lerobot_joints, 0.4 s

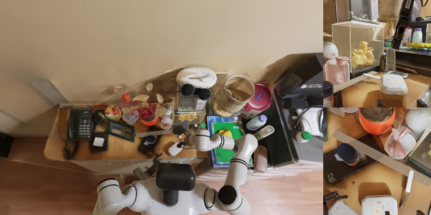R joints 63 86 -114 -115 -108 -102 225, 288 -75 137, 18 17 -97, 65 -76 -1, 49. L joints 36 -107 141 83 19 40 -14, 201 27 37, 71 -68 -18, -69 -72 0, 64. Camera 23 34 1190, 42 2 -91, 5 -100 0
{"right_j1.pos": 63.5, "right_j2.pos": 86.2, "right_j3.pos": -114.3, "right_j4.pos": -114.8, "right_j5.pos": -108.0, "right_j6.pos": -101.7, "right_j7.pos": 224.7, "right_grip.pos": 77, "left_j1.pos": 36.2, "left_j2.pos": -106.9, "left_j3.pos": 140.9, "left_j4.pos": 83.1, "left_j5.pos": 19.4, "left_j6.pos": 39.8, "left_j7.pos": -13.8, "left_grip.pos": 100}

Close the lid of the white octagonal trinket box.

{"right_j1.pos": 63.5, "right_j2.pos": 85.7, "right_j3.pos": -113.8, "right_j4.pos": -114.5, "right_j5.pos": -107.5, "right_j6.pos": -101.8, "right_j7.pos": 224.3, "right_grip.pos": 78, "left_j1.pos": 36.5, "left_j2.pos": -106.5, "left_j3.pos": 140.9, "left_j4.pos": 83.4, "left_j5.pos": 19.4, "left_j6.pos": 40.0, "left_j7.pos": -13.8, "left_grip.pos": 100}
